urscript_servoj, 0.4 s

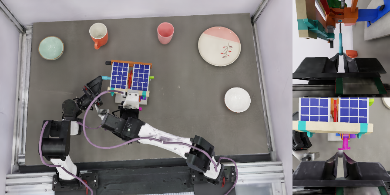R joints 65 112 99 -57 47 64, 275 42 161, 75 -10 -66, -13 -99 0, 14. L joints -4 110 31 80 49 90, 423 170 142, 60 -80 0, 1 1 -100, 15. Camera -14 -11 1441, 26 -1 -97, -5 -100 0
servoj([1.1412, 1.9585, 1.7324, -1.0006, 0.8269, 1.1144]) # right
rq_move(213) # right
servoj([-0.0709, 1.9173, 0.5432, 1.4032, 0.8526, 1.5681]) # left
rq_move(212) # left

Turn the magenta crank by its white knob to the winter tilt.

servoj([1.1343, 1.9232, 1.6926, -0.9924, 0.8464, 1.0927]) # right
rq_move(255) # right
rq_move(255) # left
